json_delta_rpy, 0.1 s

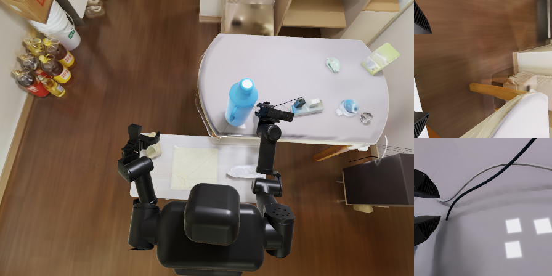R 624 -254 143, 51 14 -85, -85 20 -48, 25. L 470 334 179, 78 -22 -59, -26 -97 2, 94. Camera 68 8 1298, 31 2 -95, 4 -100 -1

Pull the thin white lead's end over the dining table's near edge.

{"right": {"position": {"x": 10.8, "y": 0.9, "z": -4.5}, "rotation": {"roll": 0.3, "pitch": 3.5, "yaw": -0.5}, "grip": 0.15}}
